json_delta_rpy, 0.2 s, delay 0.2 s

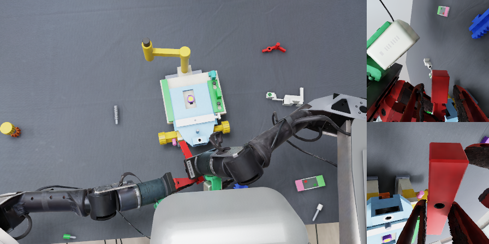R 290 12 174, 19 44 -88, -29 88 38, 19. L 237 21 183, 15 -92 -37, -19 34 -92, 32. Camera 169 47 1035, 26 -3 -97, -10 -99 0

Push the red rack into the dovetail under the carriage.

{"right": {"grip": 0.00}, "left": {"position": {"x": -0.4, "y": -2.1, "z": -1.1}, "grip": 0.31}}
